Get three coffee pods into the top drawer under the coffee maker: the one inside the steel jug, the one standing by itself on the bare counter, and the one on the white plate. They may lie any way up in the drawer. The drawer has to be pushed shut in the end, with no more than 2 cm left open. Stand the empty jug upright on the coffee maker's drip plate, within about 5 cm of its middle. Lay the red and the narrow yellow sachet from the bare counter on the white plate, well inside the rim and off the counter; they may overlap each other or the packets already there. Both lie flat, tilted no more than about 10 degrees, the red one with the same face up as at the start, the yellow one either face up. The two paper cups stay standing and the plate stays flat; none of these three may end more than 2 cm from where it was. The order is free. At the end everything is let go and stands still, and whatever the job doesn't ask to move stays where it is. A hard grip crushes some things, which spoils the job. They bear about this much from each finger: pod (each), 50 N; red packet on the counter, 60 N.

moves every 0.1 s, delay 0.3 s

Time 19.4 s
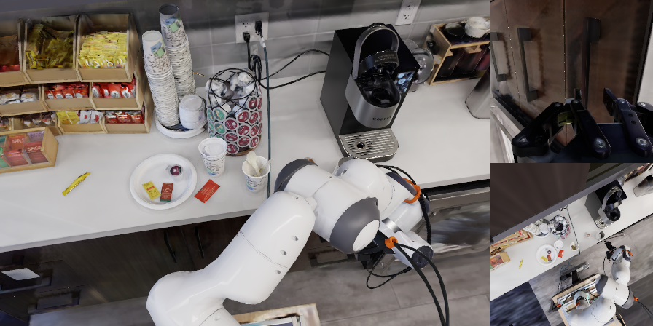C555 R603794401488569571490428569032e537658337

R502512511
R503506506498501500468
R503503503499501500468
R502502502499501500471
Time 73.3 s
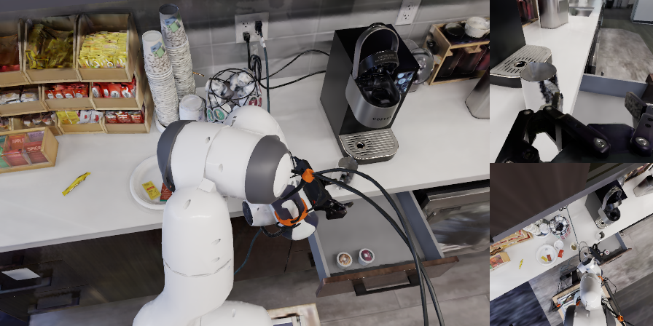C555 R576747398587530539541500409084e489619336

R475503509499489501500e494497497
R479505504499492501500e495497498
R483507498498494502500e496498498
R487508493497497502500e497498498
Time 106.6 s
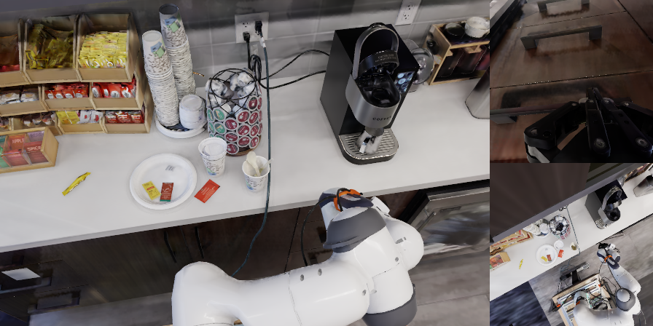C555 R590803402499587550400498500000e555664308

R502507507
R502506507
R501504507
R501502506
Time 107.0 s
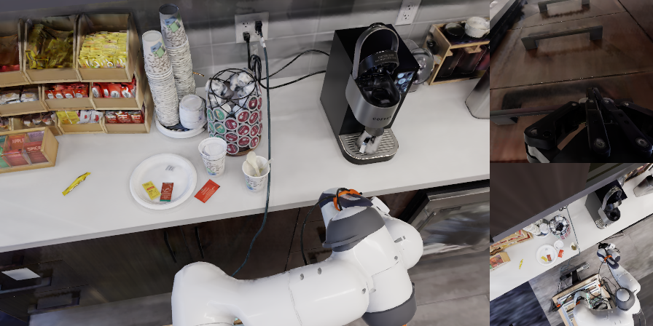C555 R590803402499587549400498501000e555664309

R501500505
R501498504
R501497503
R501497503
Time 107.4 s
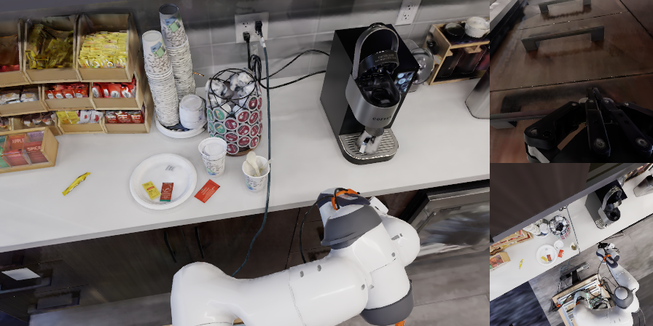C555 R590805403500587549400499502000e555666311

R500497503
R500497503
R500497503
R500497503
R500497503
R500497503
R501487488
R501477473
R487461463497499500500
R470447454492498501500
R449442450487496501500
R452455454487496501500
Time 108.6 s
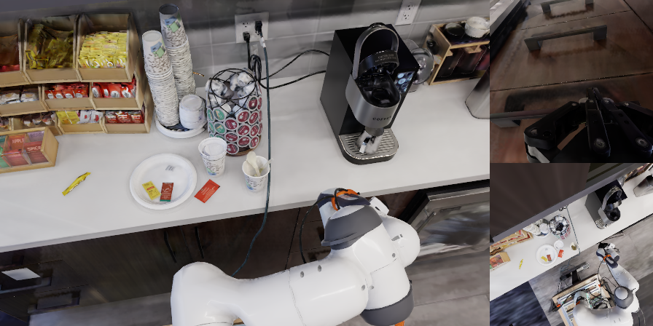C555 R592804402502587550400500503000e554664310

R444459450484497500500
R447468448483498500500
R447472447482498500500
R448472449483499500500
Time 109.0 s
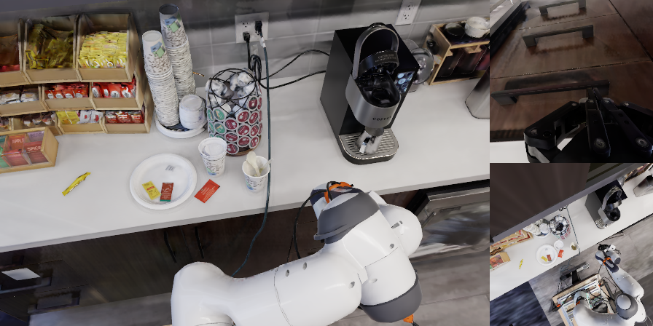C555 R583790398501589546400501501000e549649309

R460477453486499501500
R461477453486500501500
R461478452485500502500
R456478452484500502500
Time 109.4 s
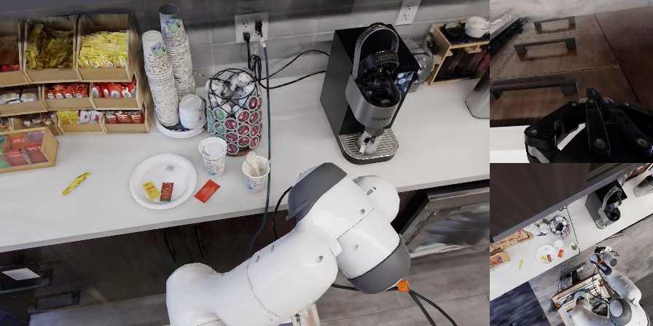C555 R570783394502593536400503498000e538635316

R463481457486500502500
R460479458486500502500
R459479457486500502500
R456478455485500502500
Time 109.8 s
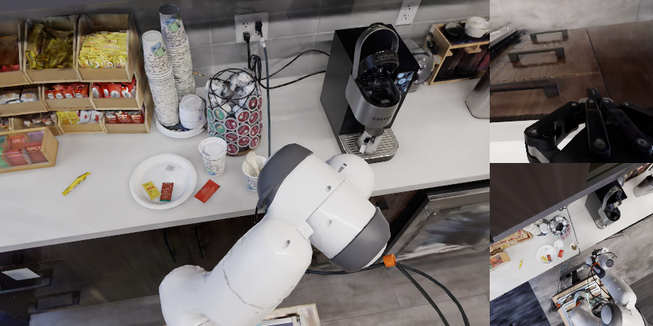C555 R559778389502596527400503497000e526625319

R464482458487500501500
R463481459487500501500
R461481458486500501500
R457480457485500501500
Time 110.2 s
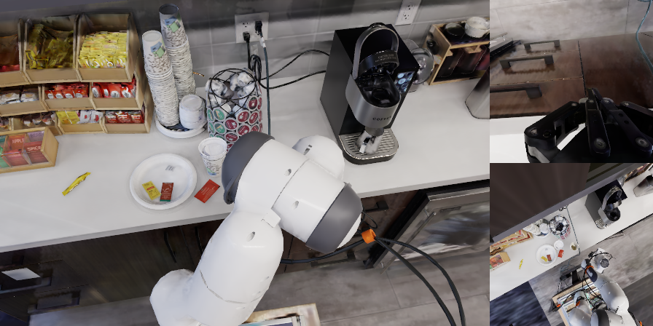C555 R548773387502598518400502496000e514618322

R466483460487501501500
R464483462487501501514
R464483462486501501506
R460483462485501500500
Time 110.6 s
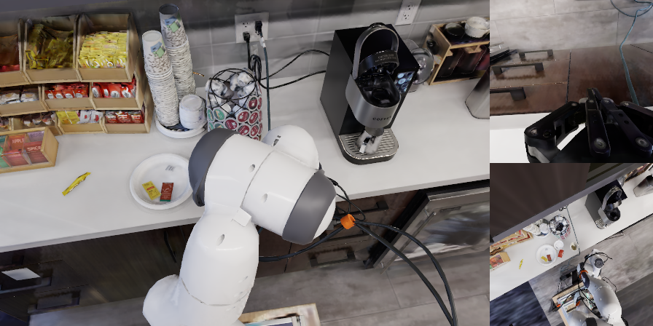C555 R536768385502600509400502494000e503613321

R468486464487501500495
R468486467487500500510
R467487468486500500510
R463487471485500499507
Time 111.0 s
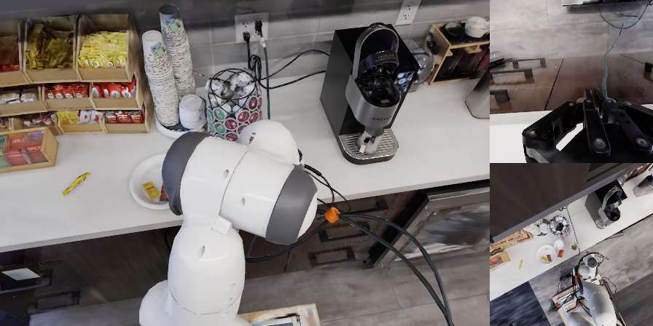C555 R524764383501600501400502493006e496609318

R471489473487501499500
R471490478487501499509
R471490482486501499510
R468491485485500499510
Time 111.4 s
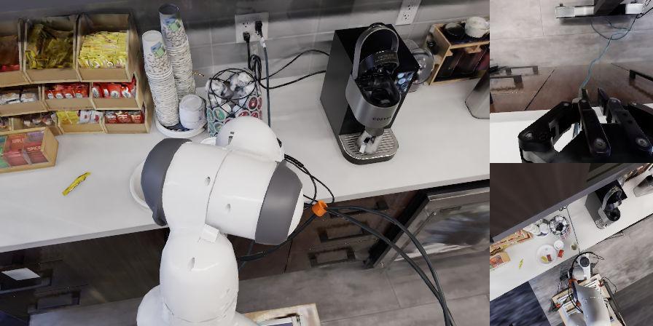C555 R512761382501600492400501491016e490607315

R476493485487500499500
R475495487486500498509
R474498488485501498509
R470500490484501499508
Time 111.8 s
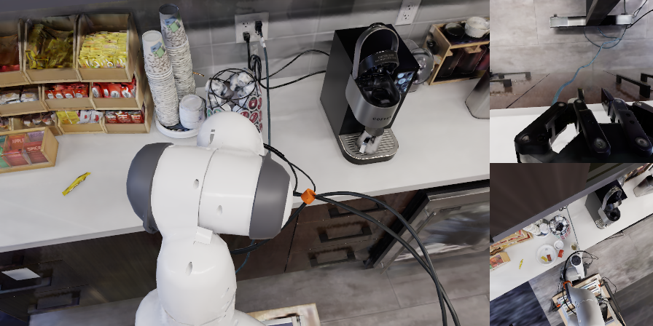C555 R499758383502599484400500490025e486607315

R478502490486501499500
R477504492486502499509
R475504493487504500509
R470504494486505500509
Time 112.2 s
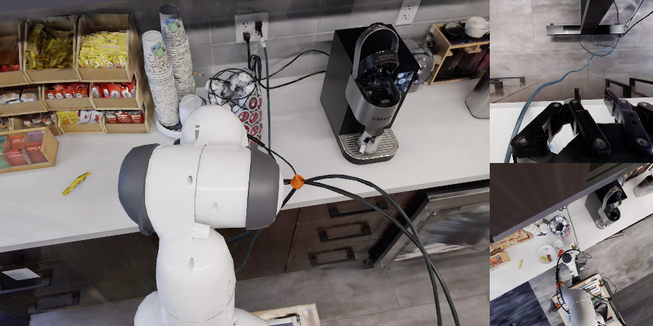C555 R488755385504597477401501488035e484607317

R477503493488505500500
R475503494489506500510
R474503495490508500510
R470502496490510500508
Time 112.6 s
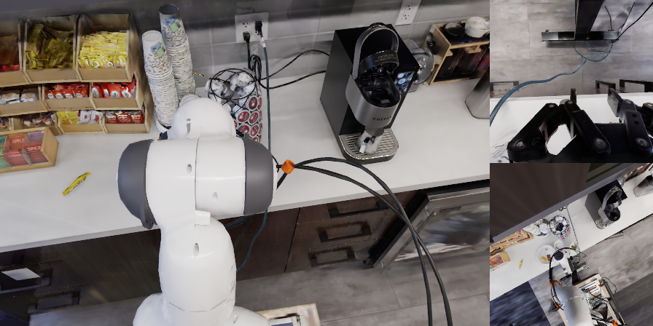C555 R476755388504595470401501489044e482609322

R478502494491509500500
R477502495492509500509
R476502496492511500509
R471501497492512499507
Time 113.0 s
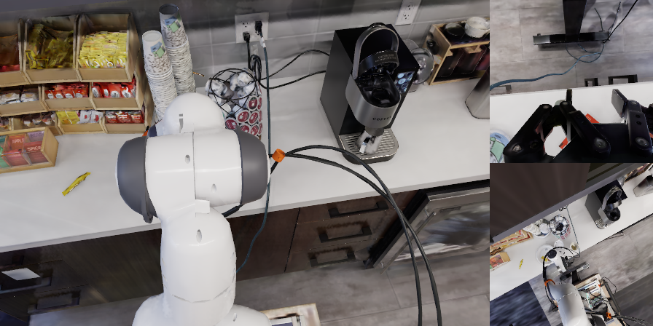C555 R464755391502594467400500494054e480612326

R479501495492510499500
R478502496493510499509
R477502497494511499509
R473502499494512499508
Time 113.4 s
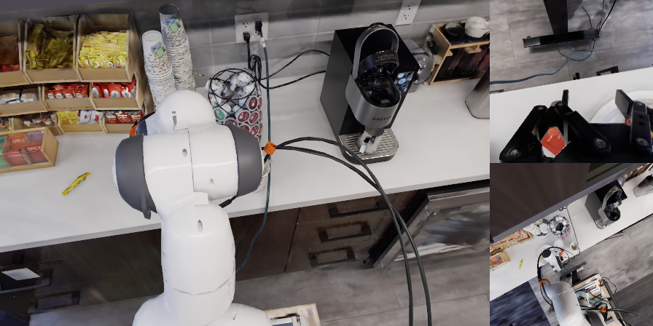C555 R453755395498594466400499503063e478614330

R481502497494509499500
R479502498495509499507
R477503499496509498506
R473503502497510498506
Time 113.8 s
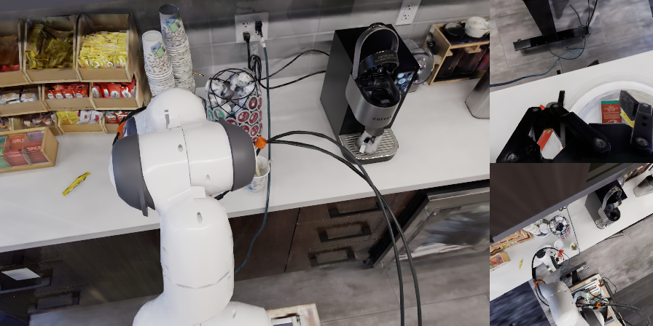C555 R441755398495594467401499512072e475616332

R480504500497508498500
R479505502498509498506
R478506504499510498506
R473506507500511498505
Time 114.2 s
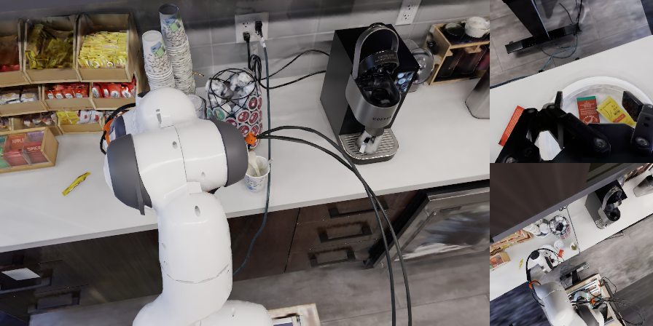C555 R430754400493595469402499518079e473617334

R481507505499509498500
R479507505500508497500
R478508507501508497500
R475508510502509496500
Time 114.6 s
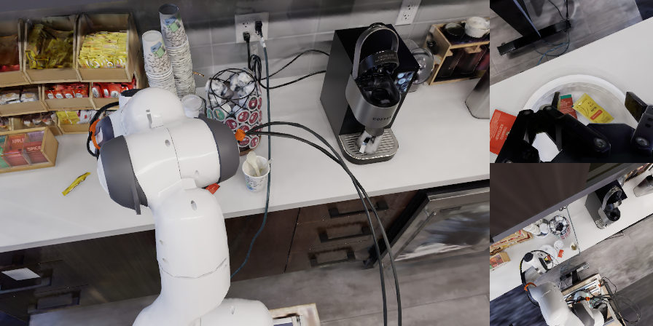C555 R418753403492596472403500526084e469619336

R484509508501507496500
R484509510502507495500
R484510512503507495500
R480510515504508494500
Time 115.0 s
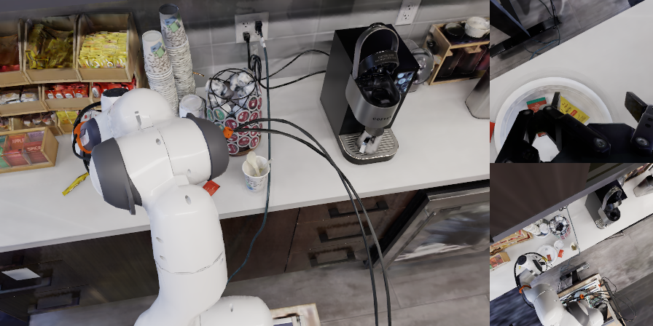C555 R406753406490597476406499533084e465621338

R488511512502507494500
R487511513503507494500
R486512516503507494500
R482512519504508493500
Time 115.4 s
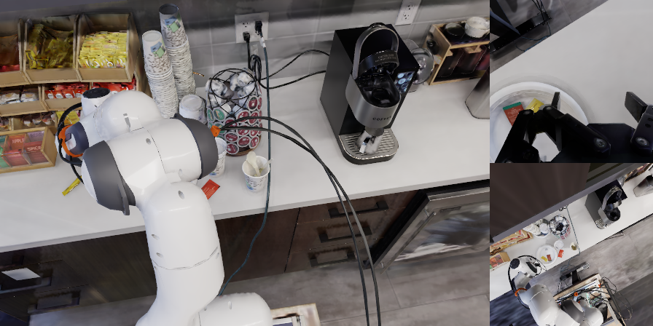C555 R394752409490598482408498539084e460624339

R489512516503507494500
R487513517503507494500
R486513519504507493500
R482513522505508493500
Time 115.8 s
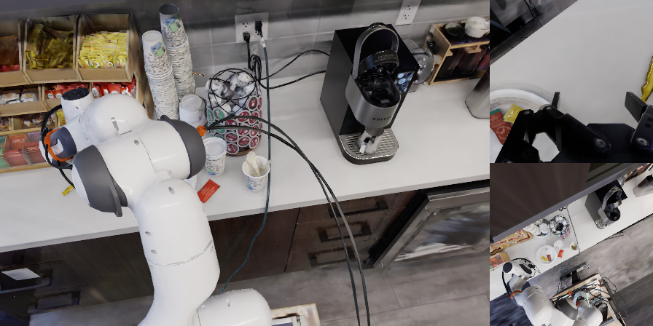C555 R382752411491599487411498545084e455627341

R489512519503507493500
R487513519503507493500
R488514520503507493500
R488514521503507492500
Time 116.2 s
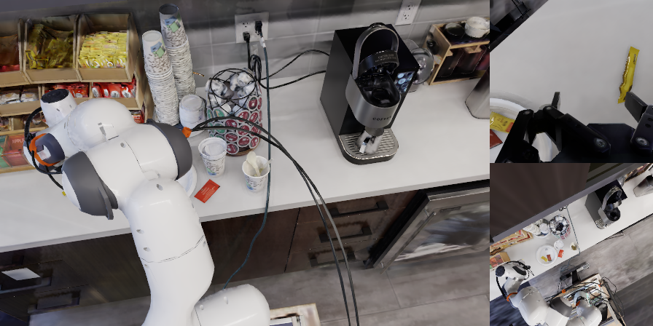C555 R371752415492599493414497550084e449632342

R492514520502506492500
R497514518500505492500
R503514518499504493500
R508514517499503493500
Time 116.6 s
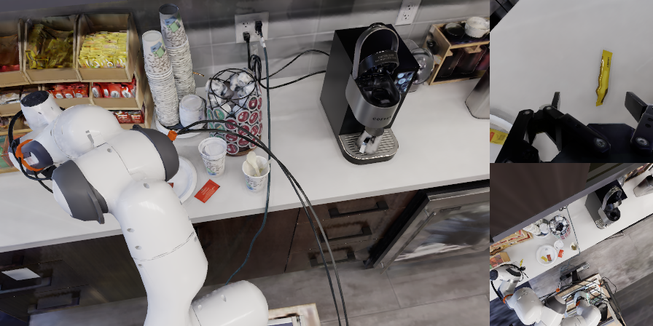C555 R359753418493600499417494555084e442637343

R512514516499502493500
R515513514499502493500
R516512513498502493500
R517512512498502492500
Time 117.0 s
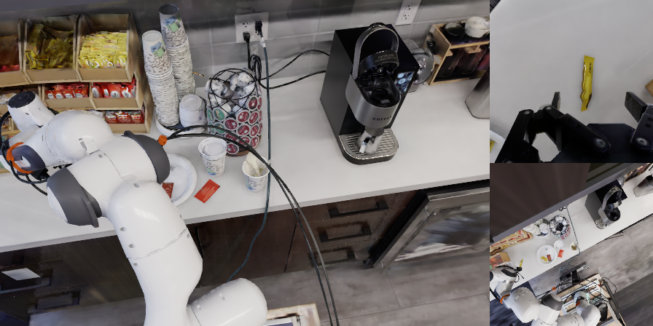C555 R352754420493600501418494557084e437643344

R517511512498502492500
R517512512499502493500
R520511511499501493500
R523511510498501493500
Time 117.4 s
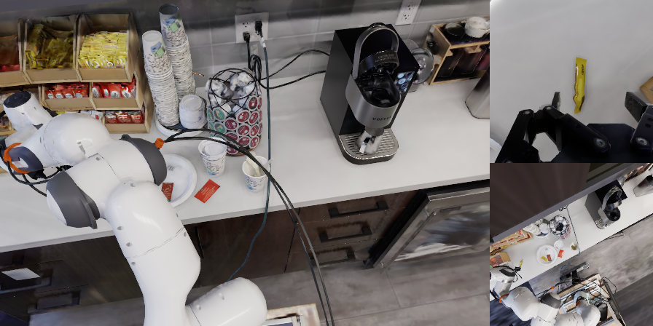C555 R348754421493600501419494558084e435647344

R526510509498501493500
R528509509498501493500
R528509508498501493500
R528509507498501493500
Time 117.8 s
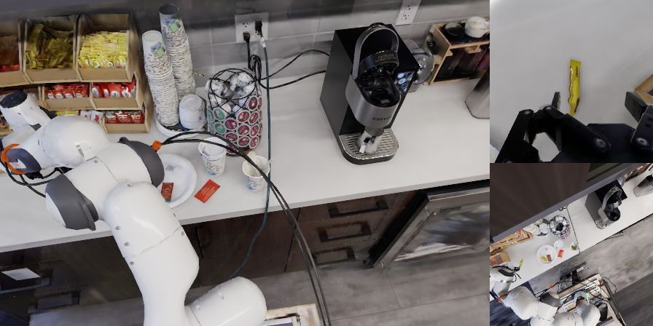C555 R346755422493600501419494558084e434649345

R524508507498501494500
R516506504499501496500
R508503502
R502501500
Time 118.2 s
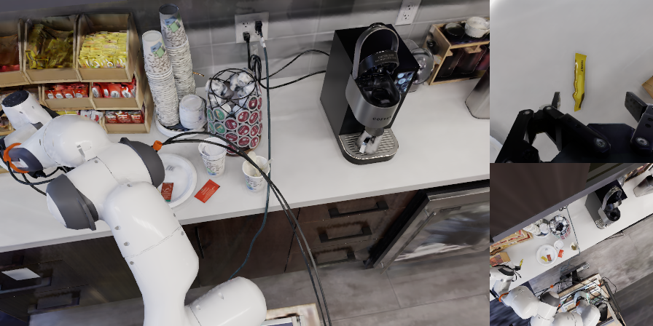C555 R350756423497600501419497559084e434650345

hold
R498498499
R498499498
R498499498
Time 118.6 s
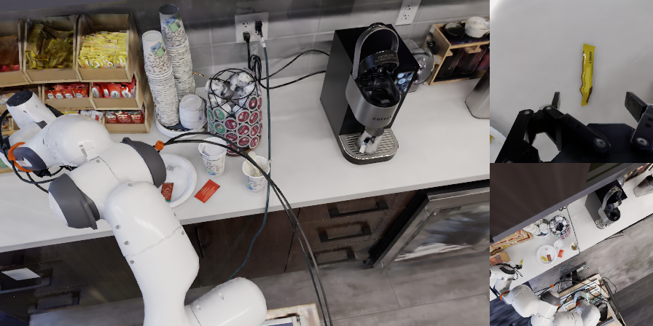C555 R353758425500600500419500559084e434651346

R499499498
hold
hold
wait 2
R497514497499501500460
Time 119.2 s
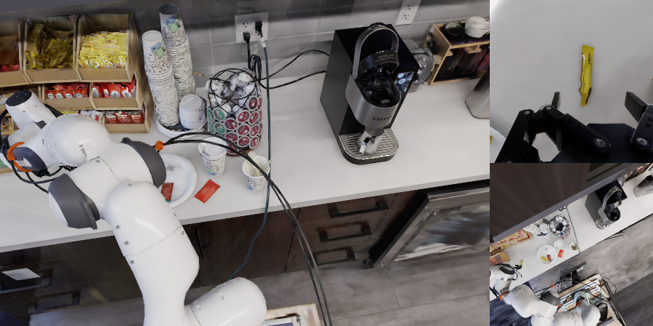C555 R353757424500600500419500559084e434651346

R494528494499502499460
R494538494499502499460
R494543497500501500468
R494532502501500501478
R493519506502500502488
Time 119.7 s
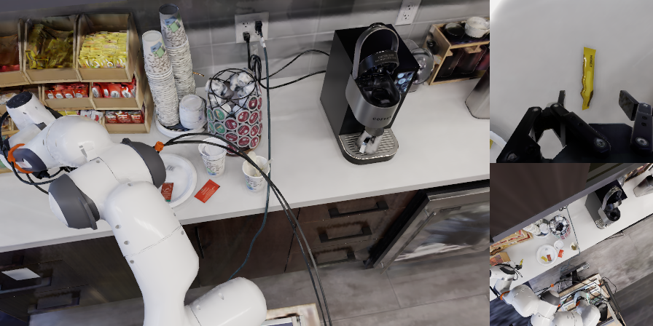C555 R353760423501600499420501560067e433652346

R493509508502500502500
R493504508502500503500
R493504507502500502500
R494506506
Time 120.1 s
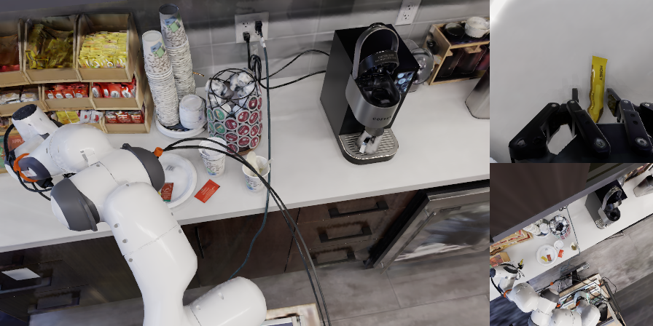C555 R353770421503600497420504560040e432657347

R494508505
R495508505
R495507505
R494505505
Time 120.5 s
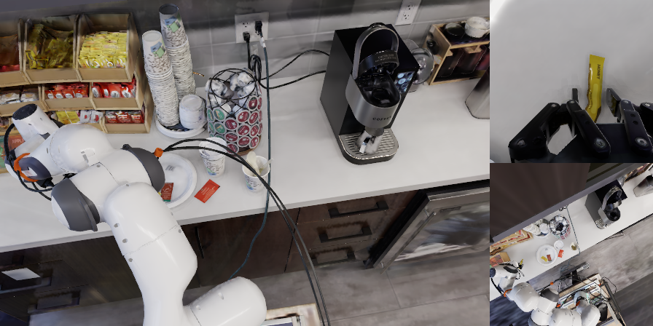C555 R353770422502600497420503560040e432658347

R495505505
R495505504
R495505504502500502460
R496505503501500502460
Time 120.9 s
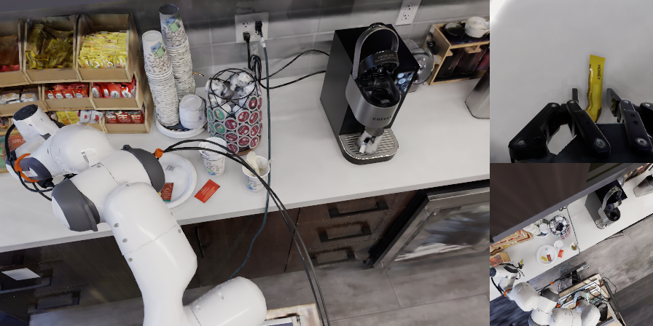C555 R353771422502600497420503561040e432658347

R499505502501500501462
R502505499500500500472
R504506498499500499480
R504506497499500499481
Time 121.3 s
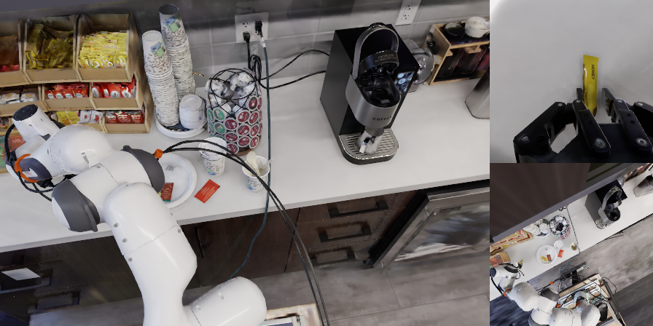C555 R351770423500600499420500561024e431659347

R504506497499500499481
R504506497
R504506497
R504506497
R504506497
R504494497
R504481497
R504470497500500500490
R504458497
R504459497
R506464495
R508473492
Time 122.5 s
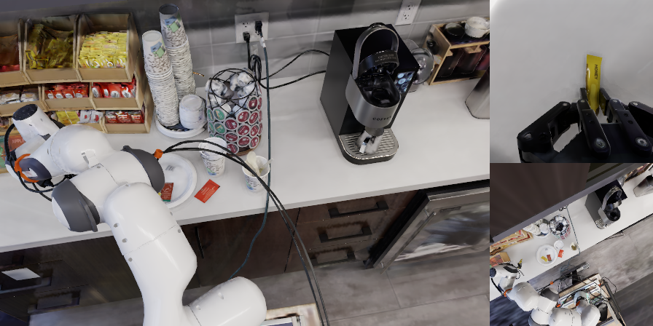C555 R350769424499600500420499561018e431659347

R509480490
R509484489
R509484489
R508484491
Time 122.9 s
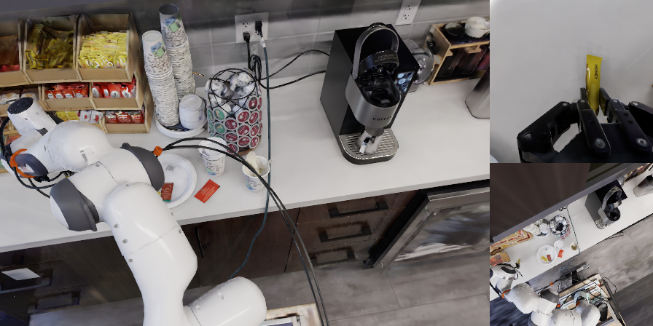C555 R349764425498600502420498561018e432656347

R506486494
R504491496
R502497498
R500502499
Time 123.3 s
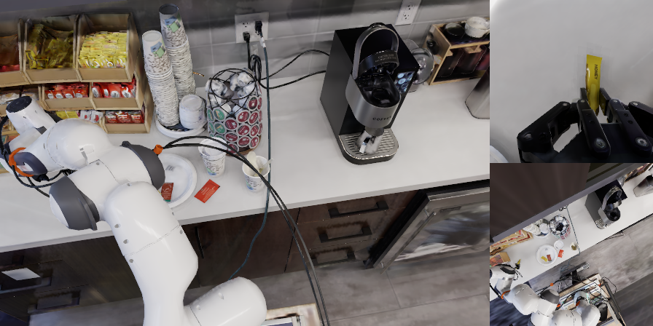C555 R351761424499600500420499560018e433654346

R498504500
R497503501
R496502502
R496501503
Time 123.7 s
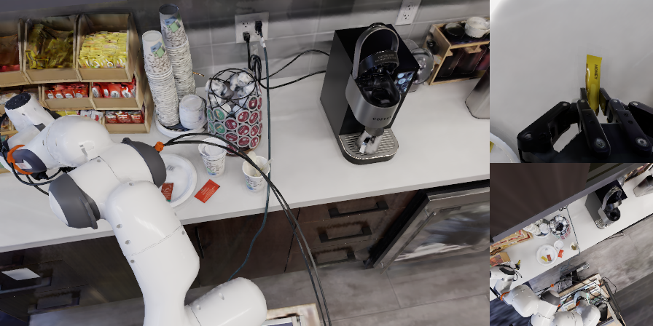C555 R352759422500600499420501560018e434651346

R496501503
R496501503
R496502503
R496501503
R507500504501492501490
R517499505501484501490
R528499505501476501490
R537498504501472500490
R543496502501470500490
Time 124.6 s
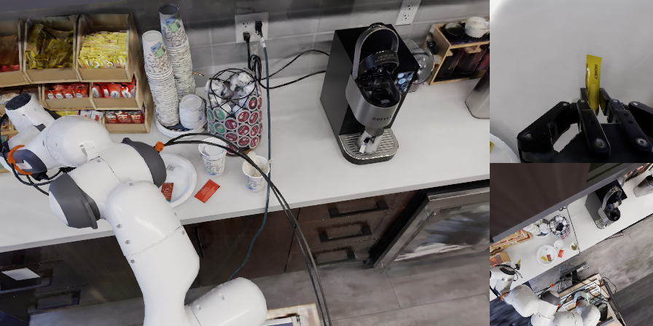C555 R352759422500600499419500559018e435651346

R544493499501469499490
R544492497501468499490
R544492495502468499490
R543492495502468499490
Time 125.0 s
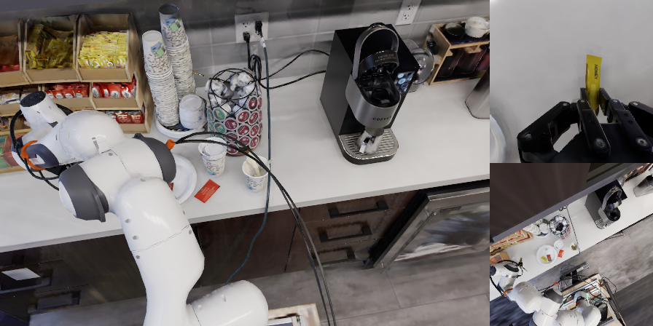C555 R360760426499600498408499538018e440649348

R544493495502468499490
R544493495502468499490
R544494495502468499490
R544494495502468499490
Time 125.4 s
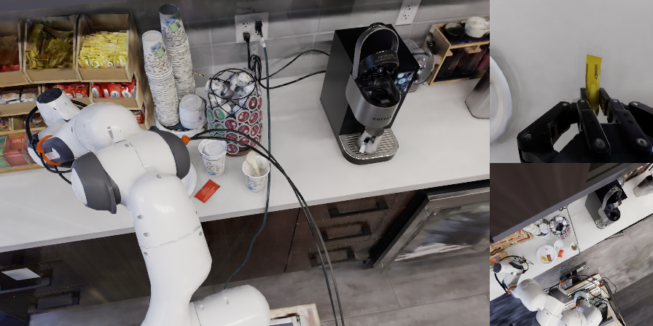C555 R370759427499600498401499510018e447644350

R544494495502468499490
R544494495502468499490
R544494496503468499490
R544494496503468499490
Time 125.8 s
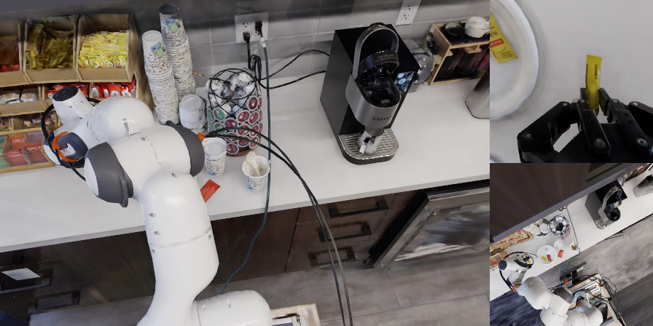C555 R381759428499600497402498482018e454640350

R544494496503468499490
R543494495502468499490
R543494495502468499490
R543495496503468499490
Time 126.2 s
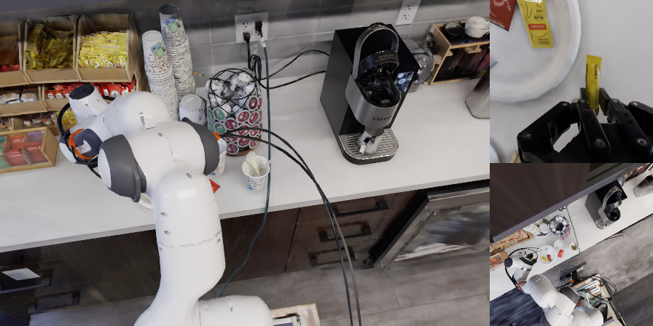C555 R392758428499600498411498455018e461636350

R543495496503468499490
R542495496503468499490
R542495496502468499490
R542496496503468499490
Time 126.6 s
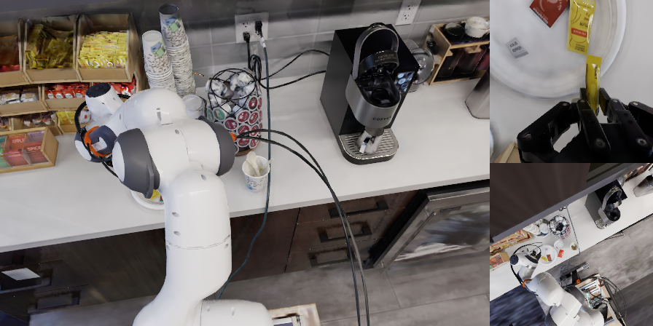C555 R402757429499600497427497431018e469634350

R542497496503468499490
R544504497503472499490
R544509497502477499490
R540511497502482499490
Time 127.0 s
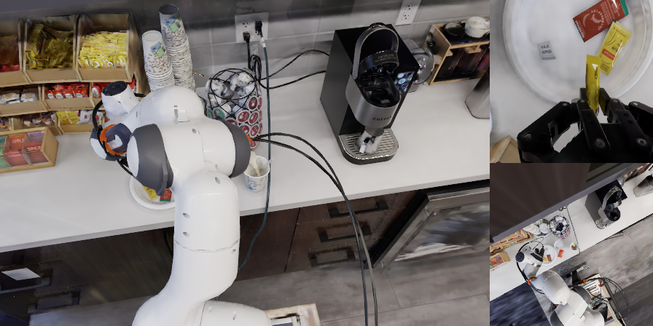C555 R413757430499600497450497414018e475632349

R531515497502487499490
R521516496503491499490
R514517496502494499490
R510518497502495499490
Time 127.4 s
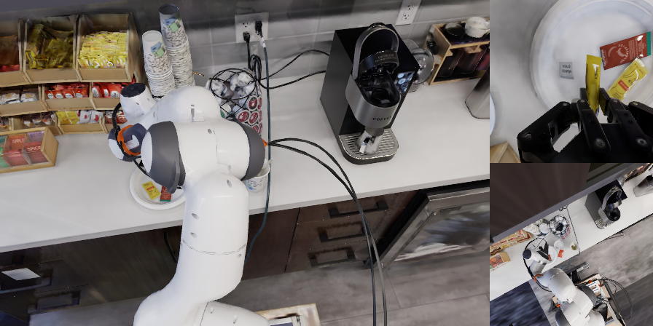C555 R425760431499600497467497406018e481631349

R509517499502496500490
R509514500502496500490
R507513500502496500490
R506512500502496499490
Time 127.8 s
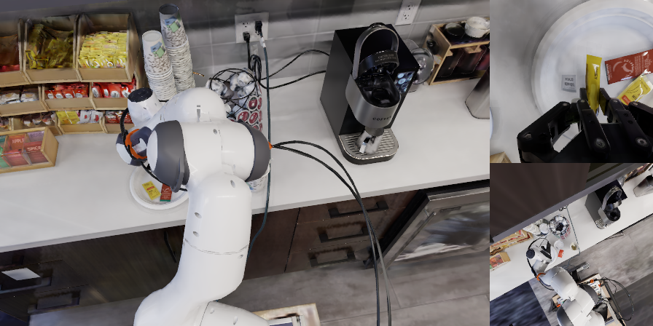C555 R428763430500600498470498405018e483632349

R505513500502496499490
R505513500502496499490
R504511501502497499490
R504509501503497499490
